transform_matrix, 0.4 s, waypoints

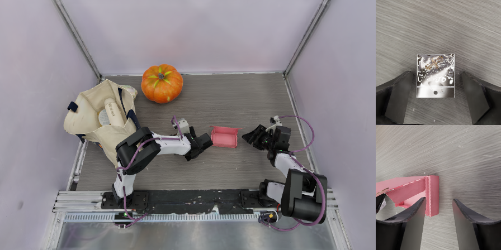R 278 -267 57, 77 34 -54, -9 -78 -62, 40. L 281 59 19, 73 34 -59, 42 -91 -1, 76. Camera -168 12 962, 50 1 -87, -1 -100 -2
right matrix: 0.631 -0.093 0.770 0.278 -0.529 -0.777 0.340 -0.267 0.567 -0.622 -0.540 0.057; gripper: 0.040
left matrix: 0.539 0.419 0.731 0.281 0.243 -0.908 0.341 0.059 0.806 -0.006 -0.591 0.019; gripper: 0.076

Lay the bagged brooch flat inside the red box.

right matrix: 0.631 -0.092 0.771 0.278 -0.529 -0.777 0.340 -0.267 0.568 -0.622 -0.539 0.057
left matrix: 0.539 0.419 0.731 0.280 0.237 -0.908 0.346 0.061 0.808 -0.014 -0.588 0.019; gripper: 0.049
